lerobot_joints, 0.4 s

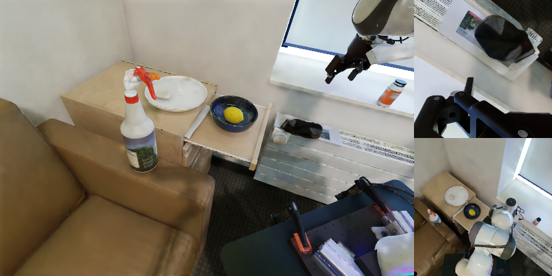R joints -33 18 4 -131 -5 161 -19, 518 -275 157, 18 -11 -98, 13 99 -8, 90. Camera 62 417 484, 66 -28 -70, -33 -94 7
{"j1.pos": -32.5, "j2.pos": 17.7, "j3.pos": 4.3, "j4.pos": -131.0, "j5.pos": -5.1, "j6.pos": 160.7, "j7.pos": -18.9, "grip.pos": 100}

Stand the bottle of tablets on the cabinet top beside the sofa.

{"j1.pos": -36.5, "j2.pos": 18.0, "j3.pos": 2.5, "j4.pos": -127.0, "j5.pos": -2.0, "j6.pos": 157.3, "j7.pos": -19.5, "grip.pos": 100}
